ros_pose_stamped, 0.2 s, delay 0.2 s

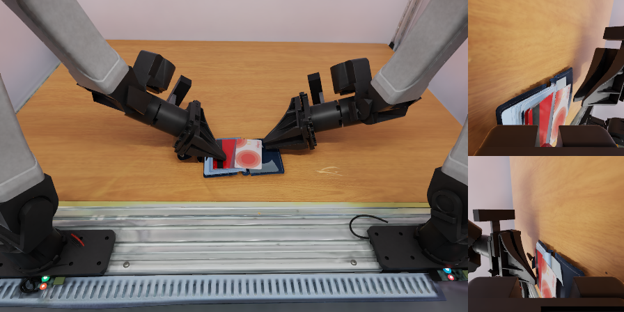R 220 -64 38, 12 92 -37, -1 -37 -93, 14. L 191 38 29, 1 -84 -54, 4 -54 84, 0. Camera -196 31 425, 70 -3 -71, -3 -100 2
right_pose: {position: {x: 0.2201, y: -0.0638, z: 0.0375}, orientation: {x: -0.827, y: 0.038, z: -0.046, w: 0.559}}
right_gripper: {position: 0.0144}
left_pose: {position: {x: 0.1912, y: 0.0379, z: 0.0292}, orientation: {x: 0.877, y: 0.020, z: -0.003, w: 0.481}}
left_gripper: {position: 0.0000}

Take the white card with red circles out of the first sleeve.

right_pose: {position: {x: 0.2075, y: -0.0653, z: 0.0210}, orientation: {x: -0.835, y: 0.061, z: -0.021, w: 0.547}}
right_gripper: {position: 0.0149}
left_pose: {position: {x: 0.1884, y: 0.0427, z: 0.0215}, orientation: {x: 0.883, y: 0.024, z: -0.001, w: 0.469}}
